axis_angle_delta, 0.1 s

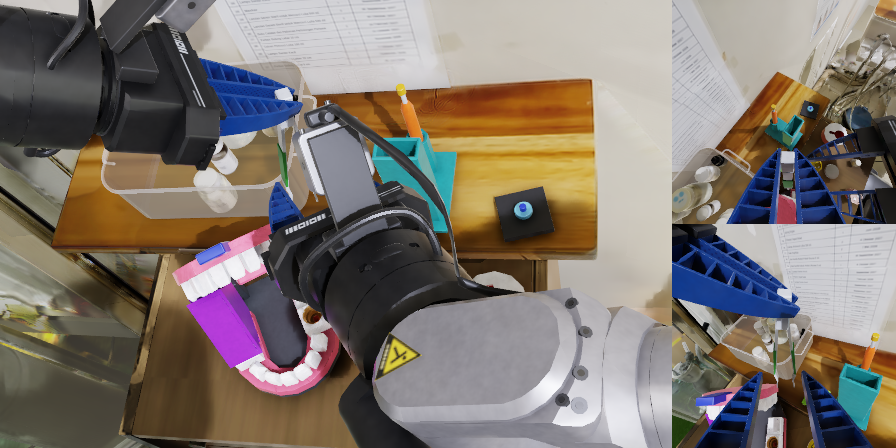R 446 30 178, 71 59 -39, 54 -81 -25, 38. L 487 40 241, 35 -61 -71, -83 -55 6, 13. Camera 151 -195 717, 42 31 -85, 14 -95 -28

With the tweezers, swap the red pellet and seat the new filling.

right position: 0.0 0.0 0.0; gripper: 3.8
left position: -0.1 0.2 -0.1; rotation: 0.64 0.02 0.77 0.5; gripper: 0.0
